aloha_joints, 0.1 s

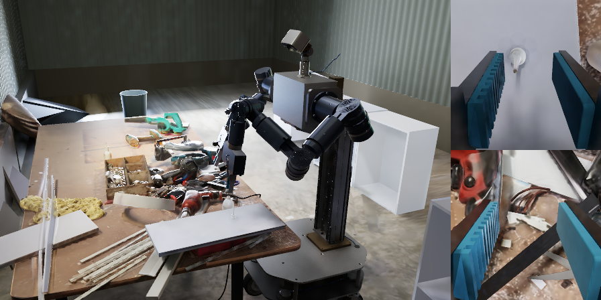R joints 162 -122 20 63 37 -107 -86, 425 -12 171, 40 -4 -92, -22 -97 -6, 31. L joints -146 -76 136 -95 -49 117 -48, 492 343 209, 12 -2 -99, -10 -99 0, 27. Camera 994 1677 881, -32 -88 -34, -94 34 0
[-2.556, -1.318, 2.369, -1.654, -0.848, 2.045, -0.838, 0.29, 2.823, -2.127, 0.346, 1.103, 0.644, -1.876, -1.507, 0.34]

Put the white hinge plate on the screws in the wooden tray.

[-2.556, -1.318, 2.369, -1.654, -0.848, 2.045, -0.838, 0.27, 2.822, -2.125, 0.352, 1.047, 0.681, -1.840, -1.355, 0.33]
